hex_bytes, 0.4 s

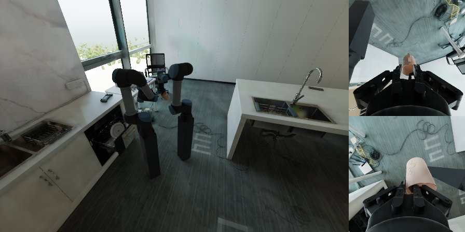R -165 778 1651, 3 100 4, 78 0 -62, 9. L -221 751 1528, 51 64 58, -64 -18 75, 35. Camera 861, 0 57 82, 100 0 0

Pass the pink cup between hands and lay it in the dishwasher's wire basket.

800800800800800800FF06687918FD8C57469E094B
